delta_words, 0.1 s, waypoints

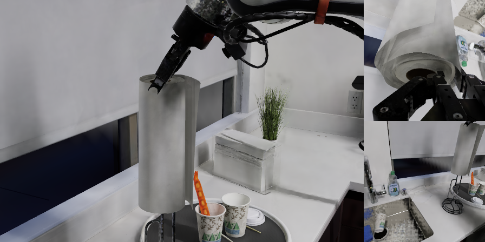R -49 184 874, -54 83 14, -19 4 -98, 17. Camera 733, 0 28 96, 100 0 0

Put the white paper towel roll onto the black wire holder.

R right 12 down 50 near 6 ccw 4 tipleft 2 close 17
